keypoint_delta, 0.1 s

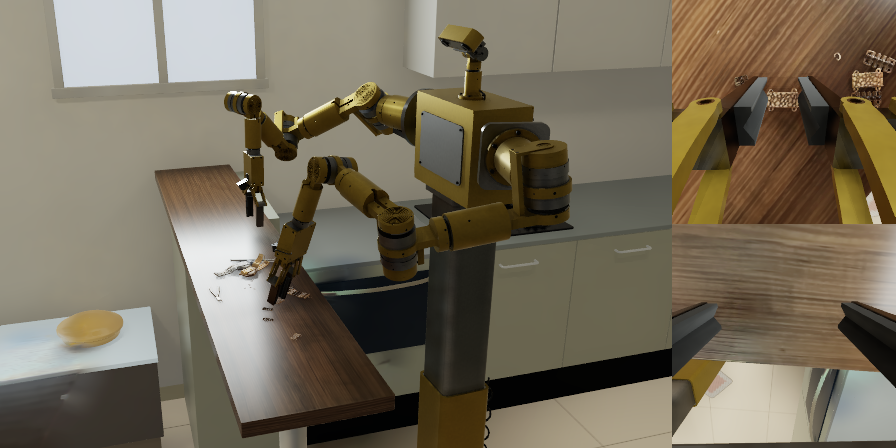R -257 791 2174, -2 100 -2, -39 1 92, 91. L -149 810 1684, -28 94 19, 56 0 83, 26. Camera 835, 0 34 94, 100 0 0

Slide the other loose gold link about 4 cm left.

R500500500499500500499500500 L502501495496500496502500505
